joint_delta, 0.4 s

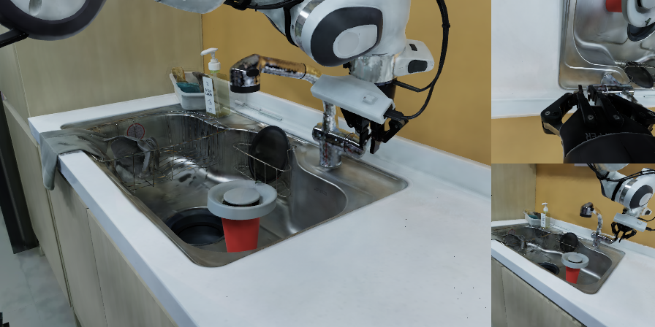R joints -6 53 -3 -59 19 129 -23, 848 -65 366, 32 18 -93, -11 98 16, 22. Camera 183 -538 663, 56 73 -40, 79 -61 0

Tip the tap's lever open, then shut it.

R480557504586504469476501
